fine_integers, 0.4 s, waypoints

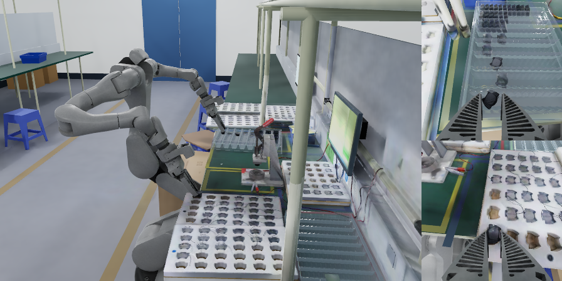R 320 -363 70, 51 4 -86, 9 -100 0, 26. L 374 532 61, 50 -5 -87, -7 -100 1, 41. Camera 539 -1765 818, -10 93 -34, 99 11 0
32012,-36294,6981,-30056,-1426,-8248,2624,37443,53219,6082,30052,-1080,8051,4069

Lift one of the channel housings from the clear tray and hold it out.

31805,-36135,6142,-30048,-1452,-8130,2221,37730,53431,4468,30077,-1127,8151,3998
